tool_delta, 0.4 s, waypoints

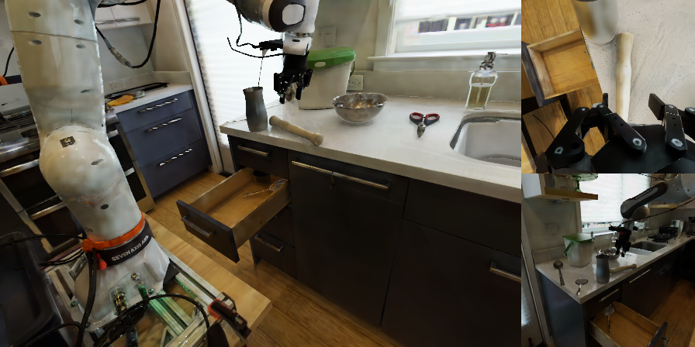R 72 239 895, -18 96 20, 85 5 52, 65. Camera 369, -7 50 86, 99 13 0

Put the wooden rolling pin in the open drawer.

R491502538495471502499
